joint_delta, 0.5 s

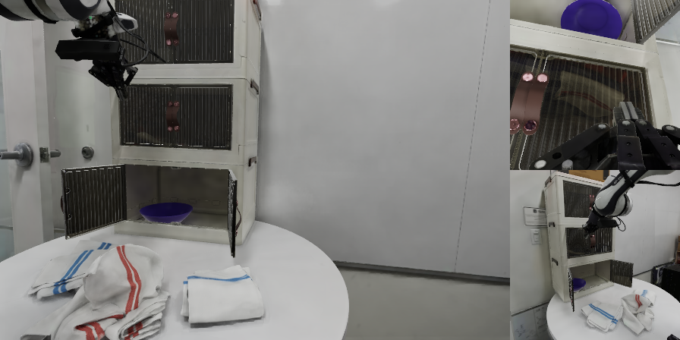R joints 22 10 -11 -115 3 164 -3, 718 147 463, 63 10 -77, -20 98 -3, 0. Camera 47 -354 347, 98 16 -12, 16 -99 3

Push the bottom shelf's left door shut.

R517529524479504496509499
